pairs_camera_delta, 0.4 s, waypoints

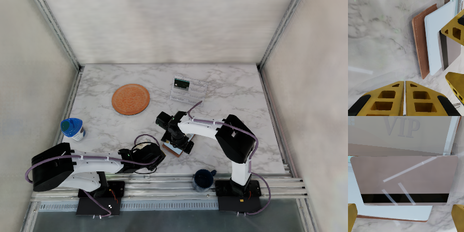R 16 147 985, 0 51 86, 88 40 -24, 92. L -54 192 952, 49 4 87, 62 -72 -32, 0. Camera 954, 1 -51 -86

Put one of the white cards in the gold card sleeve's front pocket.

R: position x=+1 y=+2 z=+7 rotation rx=-0.4 ry=-0.2 rz=-0.3 grip=+1
